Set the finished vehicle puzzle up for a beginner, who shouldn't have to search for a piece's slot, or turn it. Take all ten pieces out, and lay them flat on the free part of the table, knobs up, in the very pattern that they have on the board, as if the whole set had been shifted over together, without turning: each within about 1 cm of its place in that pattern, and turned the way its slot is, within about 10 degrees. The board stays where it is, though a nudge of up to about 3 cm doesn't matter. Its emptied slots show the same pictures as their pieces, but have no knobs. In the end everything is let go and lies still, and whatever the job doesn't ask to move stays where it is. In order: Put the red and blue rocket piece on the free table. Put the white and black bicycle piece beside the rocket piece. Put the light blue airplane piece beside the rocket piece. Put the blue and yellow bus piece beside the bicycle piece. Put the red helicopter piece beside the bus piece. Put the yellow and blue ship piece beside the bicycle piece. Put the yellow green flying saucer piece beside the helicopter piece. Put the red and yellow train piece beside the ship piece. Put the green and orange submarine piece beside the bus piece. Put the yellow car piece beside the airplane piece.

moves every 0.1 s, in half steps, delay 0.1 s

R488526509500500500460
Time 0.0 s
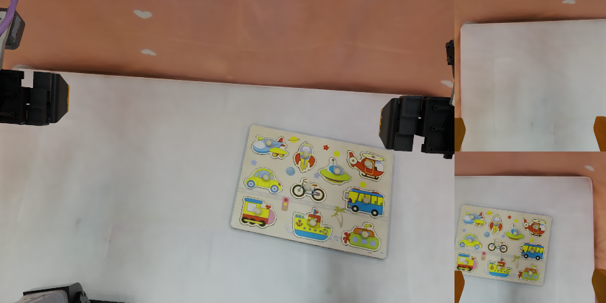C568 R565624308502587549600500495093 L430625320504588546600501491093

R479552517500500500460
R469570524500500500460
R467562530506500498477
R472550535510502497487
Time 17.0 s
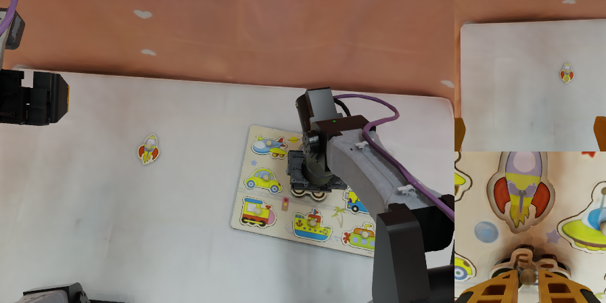C568 R538695311501600506600499493011 L430625320504588546600501491093

R441446491
R421468482492502498490
R413486482490504499490
R413496486492506498490
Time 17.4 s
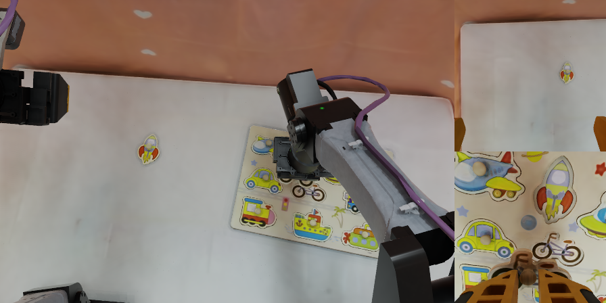C568 R528685313499600509600501495011 L430625320504588546600501491093

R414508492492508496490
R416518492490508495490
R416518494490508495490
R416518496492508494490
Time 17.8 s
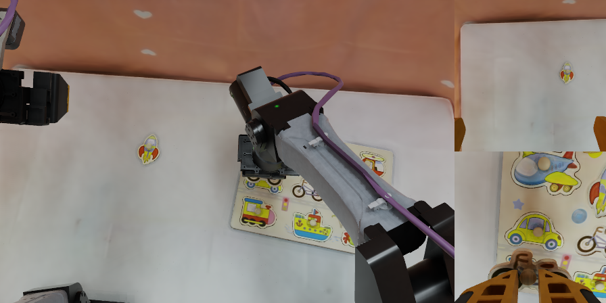C568 R513683312498600508600502496011 L430625320504588546600501491093

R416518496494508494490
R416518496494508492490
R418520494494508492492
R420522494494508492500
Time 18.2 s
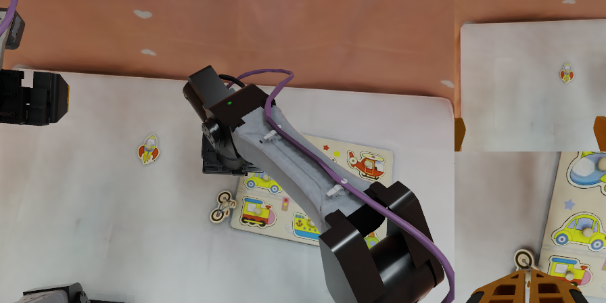C568 R498682314497600508600504496000 L430625320504588546600501491093

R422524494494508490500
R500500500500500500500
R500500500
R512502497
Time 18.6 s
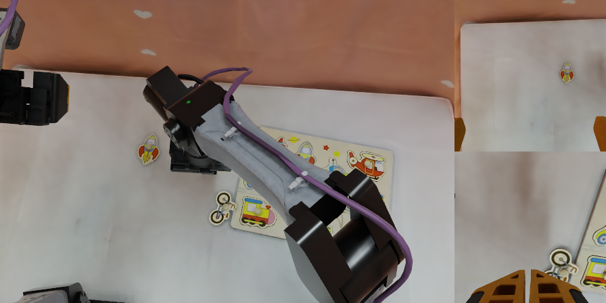C568 R488682314496600507600504495000 L430625320504588546600501491093

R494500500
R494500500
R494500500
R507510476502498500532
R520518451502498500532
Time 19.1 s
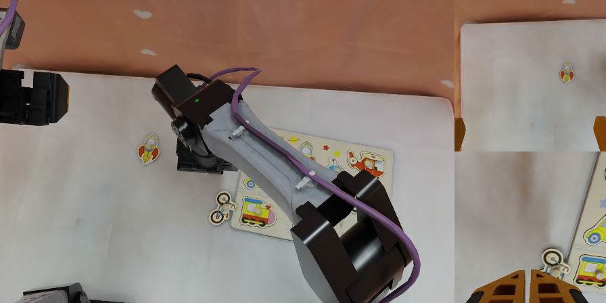C568 R490682314496600507600504494005 L430625320504588546600501491093

R521520449500506500520
R510512463502516500500
R497510484504528502500
R499514486504534500500
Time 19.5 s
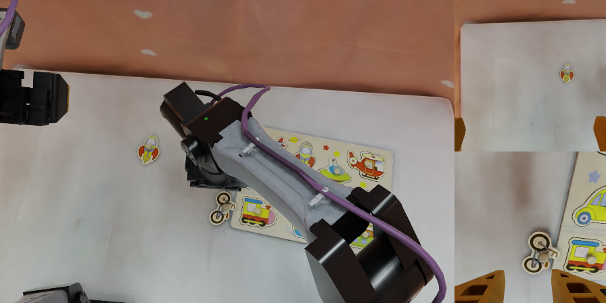C568 R494684307498600505600503491031 L430625320504588546600501491093

R503516484502542498500
R505514486502546498500
R507514486504550496500
R509514486504552496500
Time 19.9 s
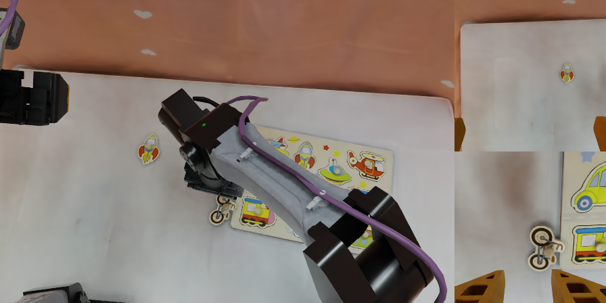C568 R494685305499600504596503473031 L430625320504588546600501491093

R509514486504552494500
R511514485504552494500
R513516485502550494500
R515518481502548492500
